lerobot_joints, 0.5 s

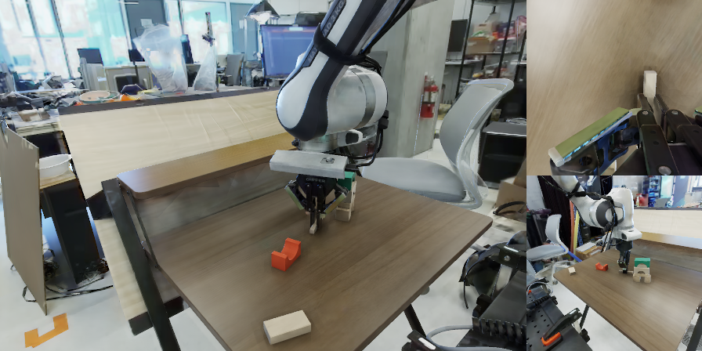R joints 7 50 -8 -95 9 145 54, 667 -12 17, -1 0 -100, 87 50 -1, 9. Camera 227 426 369, 77 -53 -37, -58 -81 -4
{"j1.pos": 6.6, "j2.pos": 49.7, "j3.pos": -8.3, "j4.pos": -95.4, "j5.pos": 9.1, "j6.pos": 144.9, "j7.pos": 53.8, "grip.pos": 10}

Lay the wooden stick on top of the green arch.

{"j1.pos": 7.9, "j2.pos": 34.6, "j3.pos": -11.0, "j4.pos": -102.5, "j5.pos": 7.5, "j6.pos": 136.7, "j7.pos": 53.1, "grip.pos": 0}
